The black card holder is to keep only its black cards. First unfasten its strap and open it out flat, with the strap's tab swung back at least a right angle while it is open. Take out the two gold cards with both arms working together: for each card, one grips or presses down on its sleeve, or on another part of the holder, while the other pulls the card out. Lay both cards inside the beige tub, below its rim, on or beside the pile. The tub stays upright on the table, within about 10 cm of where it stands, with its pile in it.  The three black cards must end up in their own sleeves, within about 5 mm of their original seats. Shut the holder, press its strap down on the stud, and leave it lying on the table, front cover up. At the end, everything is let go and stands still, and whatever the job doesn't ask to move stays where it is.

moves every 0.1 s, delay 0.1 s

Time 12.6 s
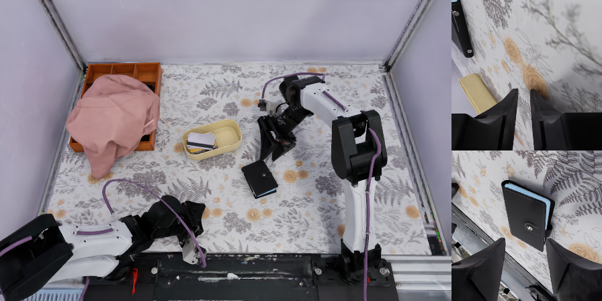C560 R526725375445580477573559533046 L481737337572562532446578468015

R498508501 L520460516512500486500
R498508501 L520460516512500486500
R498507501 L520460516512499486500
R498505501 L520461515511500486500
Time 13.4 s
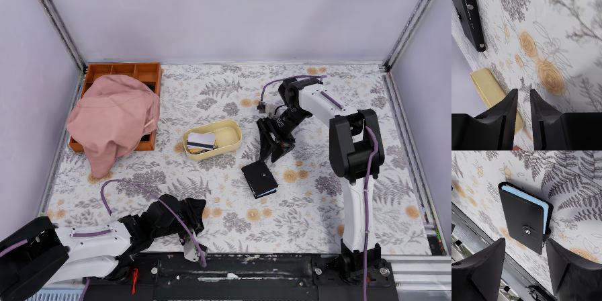C560 R526728374445579475573561532046 L482733339574557536450582472015

L510482506505501493500
L507488504503501495500
L504494502502500497500
L502498500
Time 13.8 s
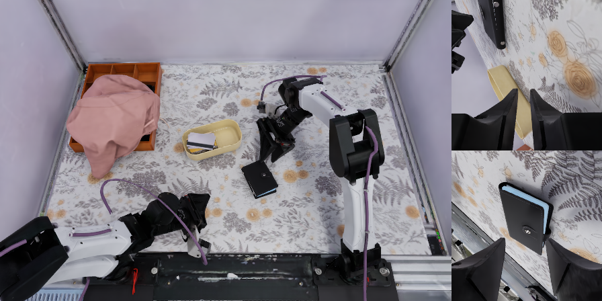C560 R526728375445579475573561532046 L485728341577550539456586476015

hold
L499504499
L498505498
L498505498
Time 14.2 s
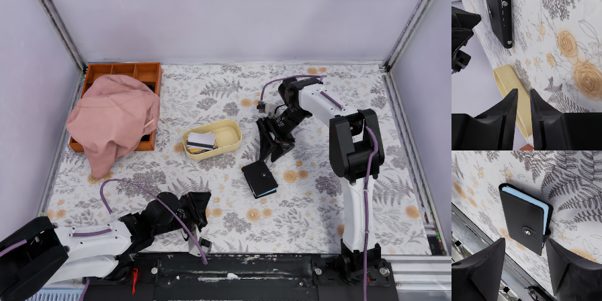C560 R526728375445579475573561532046 L486726341579548539457588478015

L498504498
L498504498
L498504499
L498504499
L498504499
R501500498499507497500 L501502502493497498500
R502500498499514493500 L504500504487494494500
R503501496499521490500 L507497507483491490506
R504498495500524487500 L511492508480490487506
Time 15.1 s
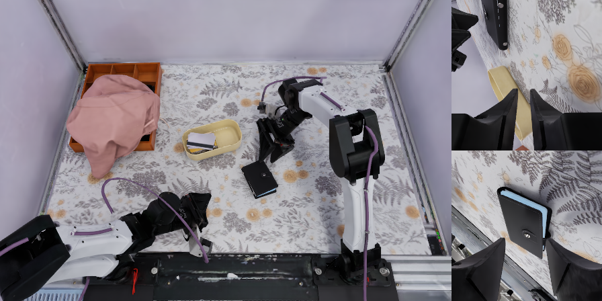C560 R525729374445580477575560527046 L486727341578550538459587472015

R504494499503526486500 L511490509479489485507
R505494503504527485500 L512489509479489484500
R506497503503528485495 L511491508478490484505
R507500503502529484495 L511491507478490484500
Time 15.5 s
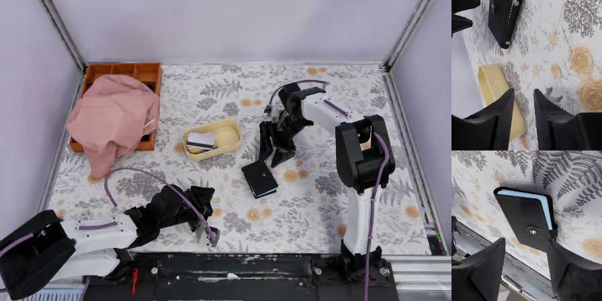C560 R526728372450585487585551509046 L488726344579548538473584452023

R508501502501530484500 L512489508478490483505
R508501502502530484500 L514486508479490483500
R509500501502530484500 L514486509479490482506
R509500502503530484500 L514485510480490482500
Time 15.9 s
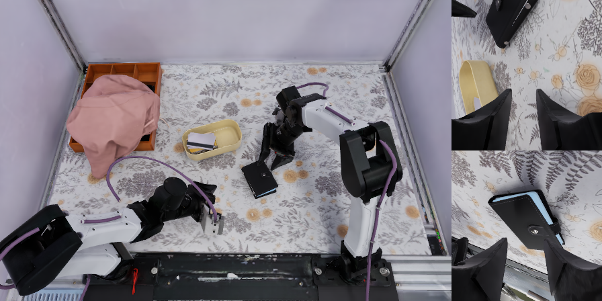C560 R526729370461592497591539485042 L491725347580546538490573432029

R510500502503530484500 L515485511480489482505
R510501501503530483500 L517483513480490482500
R511501501502531483500 L519482514480490482505
R512501500502531483500 L519482515481489482500
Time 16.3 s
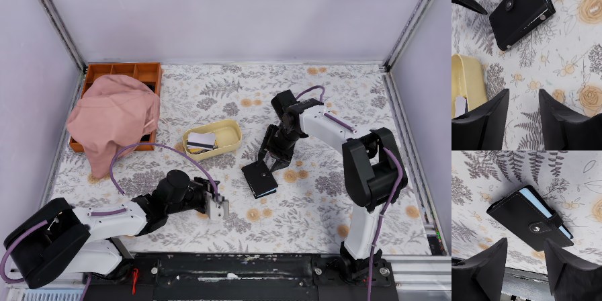C560 R526728369471596504589529466042 L493724349581544538505560420034

R514501500502531483500 L519484513481489482505
R516501497502531483500 L519486512480489482500
R516501496502531482495 L518486513480489482505
R517501495501531482495 L518485515481489481500
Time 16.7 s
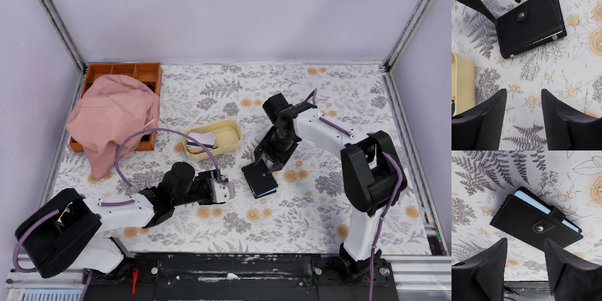C560 R525729368486598510580518443040 L498723353582541540523539411040

R518500494501532481495 L518486514481489481505
R518499496502532481500 L519487514482489481500
R517497498503532481500 L519487513482489481505
R516497500503531481500 L518487514482489481500
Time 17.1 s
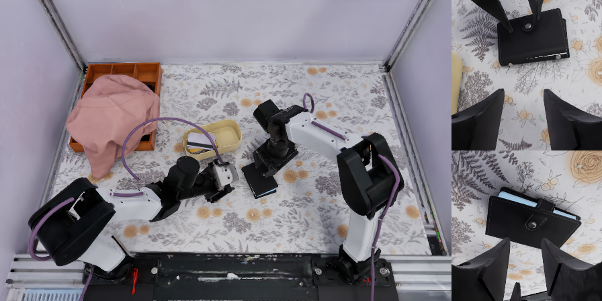C560 R526729365499599510567508426036 L502723355582539541536520409045

R517499500502531481500 L518487513486491483500
R519503499501531480500 L518488514491493486500
R520505496500531479500 L521491513496495488500
R520504495500529479500 L523493513500497490500
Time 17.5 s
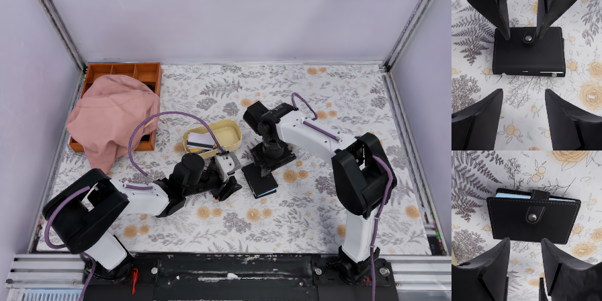C560 R525728365513599508544501410036 L506724357583537542545500411047

R520503497501523482500 L519491512503498492500
R521502498502515485500 L519490511504499493500
R522502499502509488500 L518488511505499493500
R520501501502506489500 L518489511505499494500
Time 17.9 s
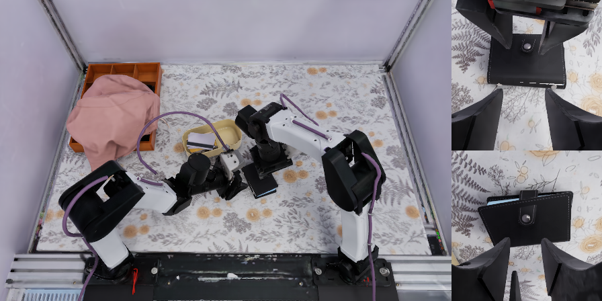C560 R525728363522598504528498404036 L511726359584534542546498411047

R518501501501504490500 L516491509504499495500
R518501501501502490500 L514491508504498495500
R515501501501501492500 L514490509504498495500
R511501502501500494500 L513491509504498495500
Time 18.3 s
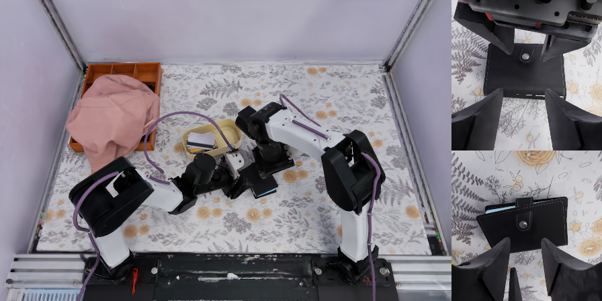C560 R527728363526596504526497403036 L514727359584534542546498411047

R507500502501500496500 L512492509504499496500
R504501501 L509490508504499496500
R502501501 L508489507503499496500
L506488506503499496500
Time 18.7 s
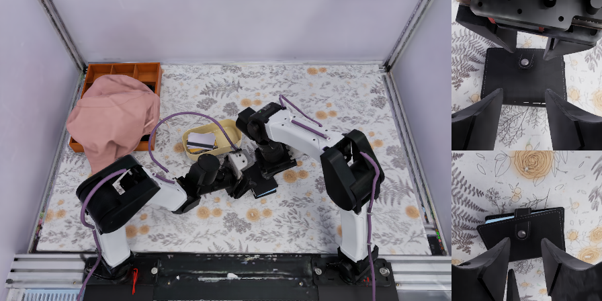C560 R530728363531595505525496403036 L516728360584533543546498411047

L506489506503499496500
L505490506503499496500
L505490506503499496500
L504491505503499497500
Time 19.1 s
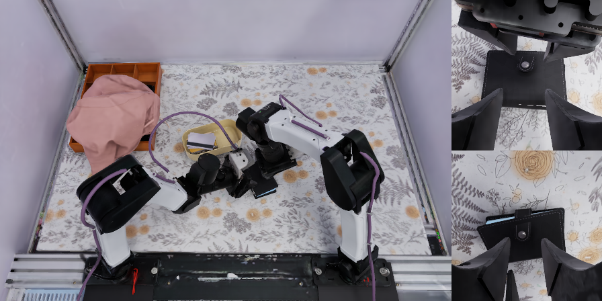C560 R530728363531595505525496403036 L516727361584532543546498411047

L503493503502500498500
L501496502
hold
hold
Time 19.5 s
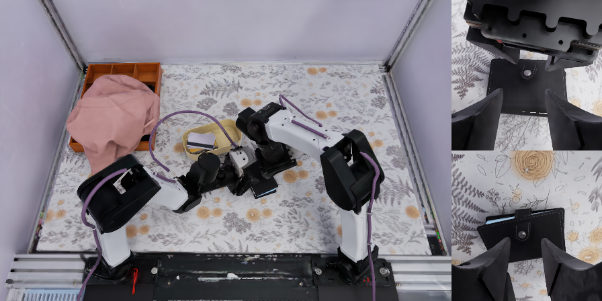C560 R530728363531595505525496403036 L517725362585529545547499412047

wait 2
R497503503 L501507500
R496506505 L502513500
R496512504 L504519500
R496517504 L504521499
R497520503 L503518499
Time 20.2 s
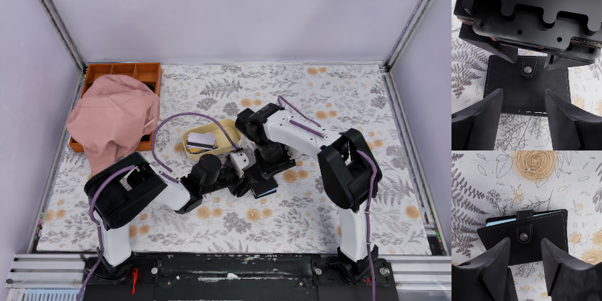C560 R529730364531595504525496403036 L518730362584530544547499412047

R499523500 L502513499
R501520497 L500510498
R501514497 L498510497
R501511497499500500474 L496510496
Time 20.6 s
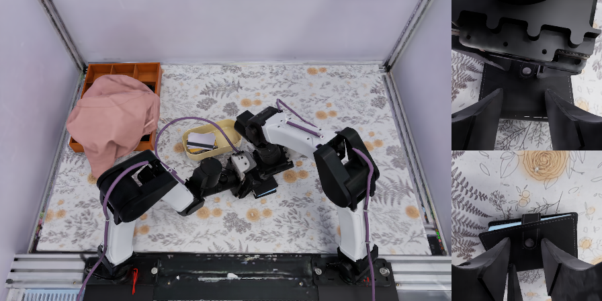C560 R529734365530595506525498403036 L519732363586527544546499411047

R502511497499500500474 L496510496
R501511497499500500479 L496511496498499502500
R501511498499500500489 L496511496498499502500
R500511498499500500490 L496510496498499502500
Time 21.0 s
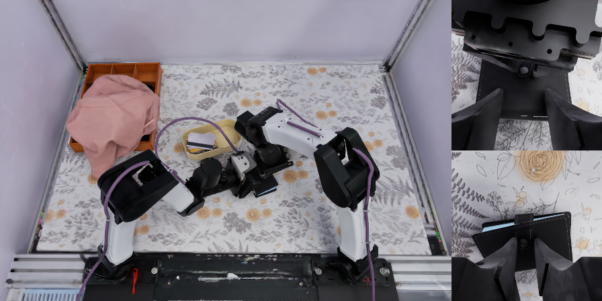C560 R529734365531595505525497403021 L520732363586526545547500411047

R501511498499500500490 L495510496498500503500
R500511498 L495510496497500503500
R501511498 L495510496497500503500
R500505498 L495510496497500503500
R501500498 L495510496497500503500
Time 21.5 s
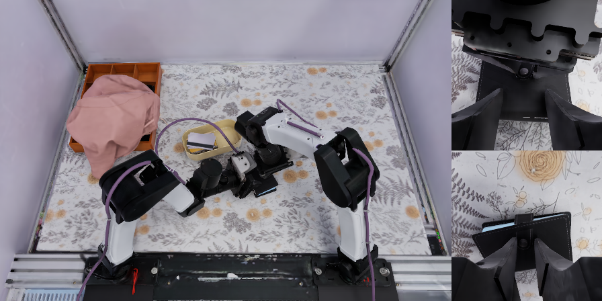C560 R529734365530595505525497403021 L520732363585525545547500412047

R501498498498501506490 L495509496497500503500
R501497499498502512490 L496509496497500503500
R502496499497502518490 L496509497497500503500
R502495499496502522490 L496509497497500503500
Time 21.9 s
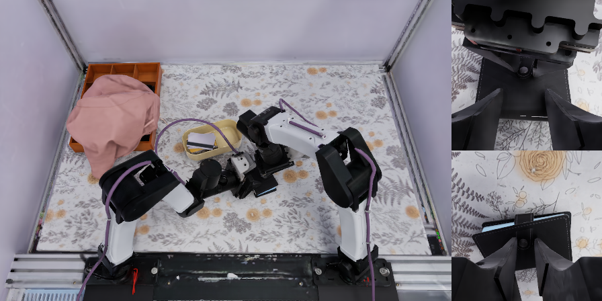C560 R529734365524597504525497403021 L519732363586525545547500412047

R502494499496502522490 L496509497497500503500
R503493499495501522490 L496509497497500503500
R503492499496501522490 L496508497498500503500
R504492499496501522490 L497507498498500502500
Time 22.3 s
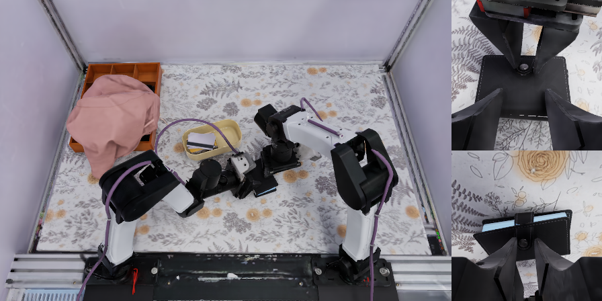C560 R530733365505600499524498403021 L519732363586525545547500412047

R505491499497501521490 L497507498
R505491500497500521490 L497506498
R506491500497500520490 L497507499
R506490500498500519490 L497506499
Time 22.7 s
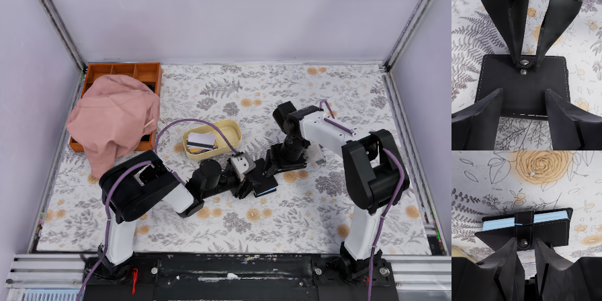C560 R531733365480598493523497403021 L519732362586525545547500412047

R505491499499499513490 L498506498
R504491499501499507490 L498506498
R504492499502499502490 L498506498
R504492499 L498506499
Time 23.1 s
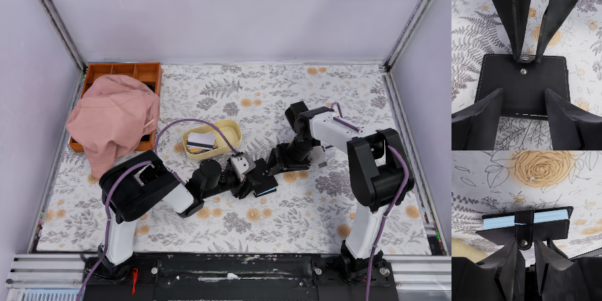C560 R531733365470595490523497403021 L519732362586525545547500412047

R504492499 L498506498
R504492499 L498506498
R504492499 L498506498
R503492499 L498506498
R503494499 L498506498
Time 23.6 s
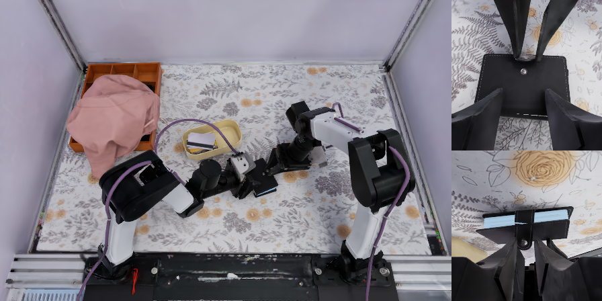C560 R531732365469595491524499403020 L519732362586525545547500412047

R501496499 L498506499
R501498499 L498506499
L498507499498500503500
L499507498498500503500
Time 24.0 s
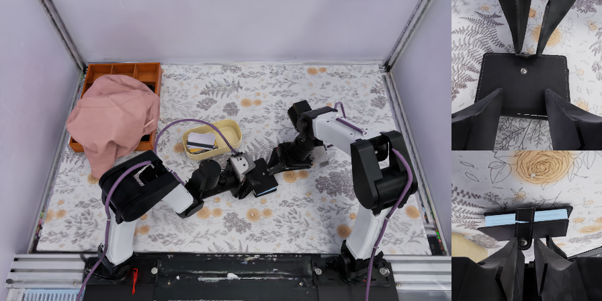C560 R532731365469595492524500403020 L519731362586525545547500412047

L498507499498500503500
L498507499499500503500
L498507499
R500500499499500500537 L498507499
R500500499499500500537 L498507499
R498500500500500501529 L499506500
R495500503 L499506500
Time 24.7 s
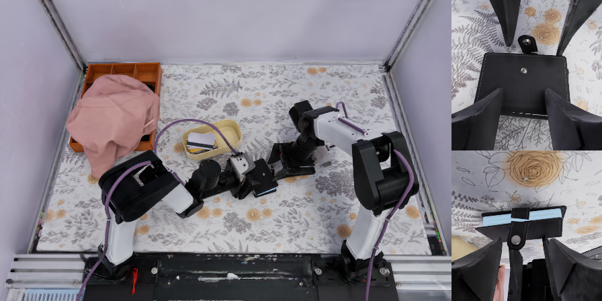C560 R534731364472595491523498403054 L519732362586525545547500412047

R494500504502500503500 L499505500
R495501505 L499506500
R495501505 L499506500
R498500505502498502500 L498491499
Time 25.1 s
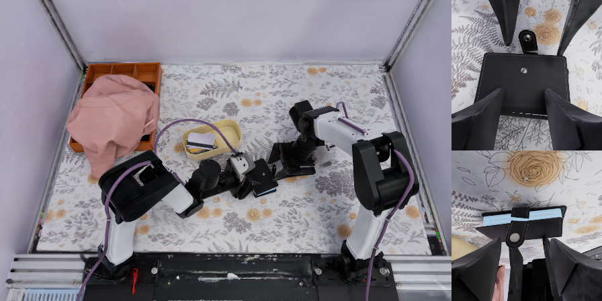C560 R533731364471595492523499403055 L519732362586525545547500412047

R500500504502495503500 L497476499
R503499503502494503500 L497463499
R501499504504488505500 L488456495506503504468
R500499505506483506500 L482451492514506505468
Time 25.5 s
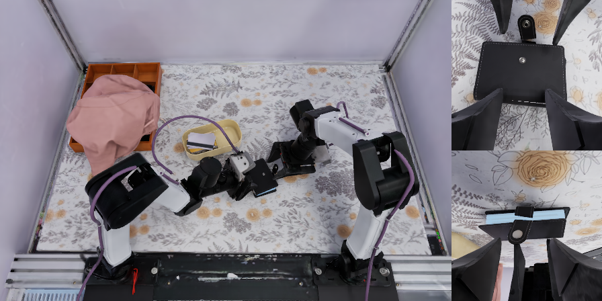C560 R534731365470595493528502404055 L515732359582538543547497412039

R498499505505485506500 L490450498518507500477
R496501506506482507500 L498446505524510497500
R496503506506480507500 L505446511528512494500
R495505506507477508500 L502448510531514495500
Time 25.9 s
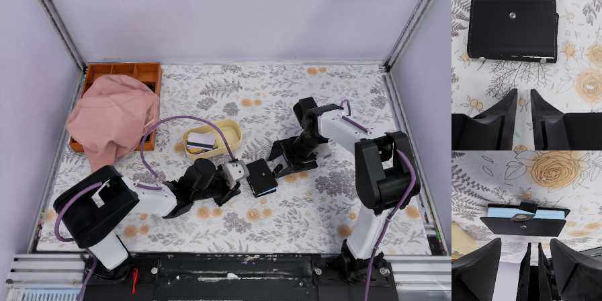C560 R534729366466594494542510410055 L505734352577552538541505409016

R494505506508476508500 L502443510534516495500
R493504506508475509500 L505439512536517494500
R493504506508475509500 L506439513536517493500
R493504506509474509495 L506442513536517494500
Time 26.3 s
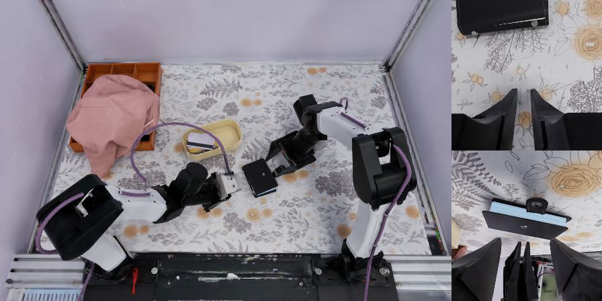C560 R533730368462592494558518420055 L498734348576556534529518406016

R493504505509474509495 L505445512535517495500
R493504504509474510500 L505445513535518495500
R493504505509474510500 L505446513535518495500
R493504504508474510500 L509448514536517494500
